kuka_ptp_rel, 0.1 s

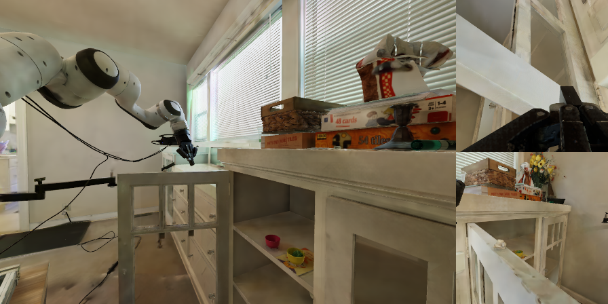R joints 53 51 -28 -57 -5 95 109, 640 354 313, 11 -43 -89, 97 26 -1, 0. Camera 192 -462 394, 64 77 -3, 77 -64 0

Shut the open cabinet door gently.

PTP_REL {A1 -0.01, A2 0.25, A3 0.12, A4 -0.62, A5 0.05, A6 0.72, A7 0.21}
